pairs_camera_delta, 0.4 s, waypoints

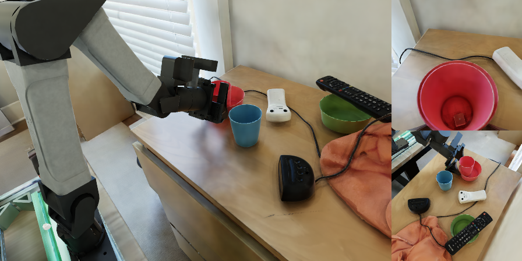R 52 -48 744, 61 -12 79, 78 29 -56, 74. Camera 460, -16 -76 -63

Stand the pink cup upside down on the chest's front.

position x=-22 y=-21 z=-41 rotation rx=-0.2 ry=-0.1 rz=-0.1
